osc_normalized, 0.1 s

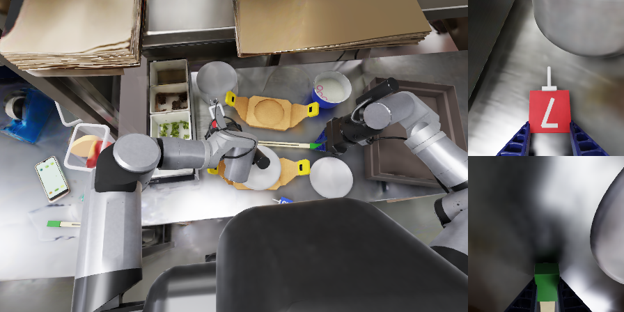R 381 -292 58, 5 24 -97, -98 17 -1, 20. L 494 50 59, 69 20 -69, 28 -96 0, 37. Camera 136 33 819, 30 -3 -95, -11 -99 0

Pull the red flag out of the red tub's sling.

[0.000, 0.000, 0.000, 0.000, 0.000, 0.000, 1.00, -0.001, -0.003, 0.006, 0.000, 0.000, 0.000, 0.54]
